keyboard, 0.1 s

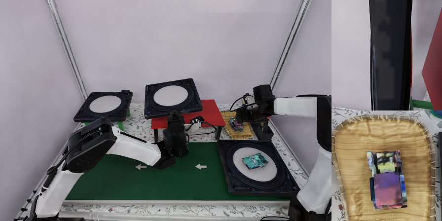R 383 552 649, -2 78 63, 100 0 3, 78. L 27 451 563, -6 -6 100, 12 99 7, 21. Camera 667, -1 60 80, 100 2 0

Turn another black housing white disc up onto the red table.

R> x1 L> f5 x21
